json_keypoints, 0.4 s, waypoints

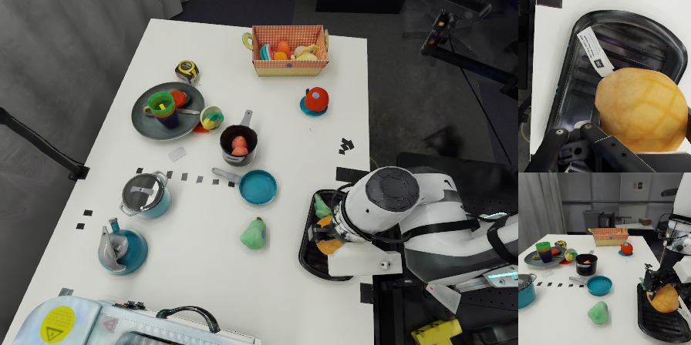R 408 50 107, 2 -2 -100, 98 20 2, 74. Camera 563 245 832, 7 -43 -90, -99 -16 0
{"arm": {"points": [405.9, 52.6, 227.2, 362.6, 40.9, 106.4, 454.3, 59.5, 108.0]}}

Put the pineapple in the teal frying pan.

{"arm": {"points": [545.9, -45.7, 240.8, 512.3, -40.8, 120.8, 579.3, -49.9, 120.7]}}
